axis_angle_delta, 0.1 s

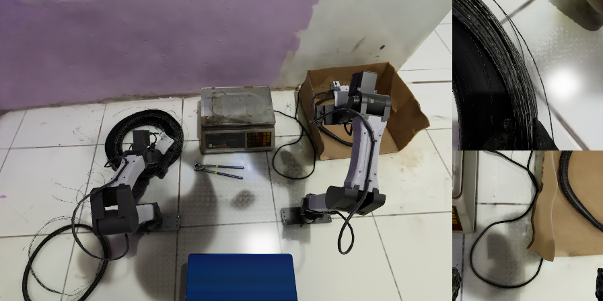R 276 -357 312, 48 -1 -88, 0 -100 1, 94. L 278 254 71, 44 -38 -81, -65 -76 0, 16. Camera -193 32 992, 46 -2 -89, -5 -100 0

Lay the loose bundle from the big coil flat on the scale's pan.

left position: -0.2 0.0 1.2; rotation: 0.82 0.39 -0.43 1.1; gripper: 0.0
